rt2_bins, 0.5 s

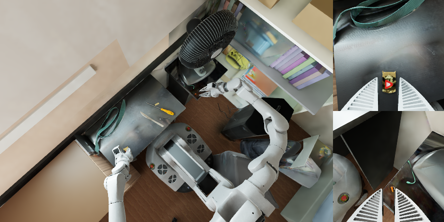R 535 -466 -46, 46 34 -82, 64 -77 3, 24. L 605 250 62, 33 -9 -94, -25 -97 0, 40. Camera 415 35 1300, 15 -15 -98, -70 -71 0

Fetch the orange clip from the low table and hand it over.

0 132 125 121 128 132 129 204 128 128 128 128 128 128 169
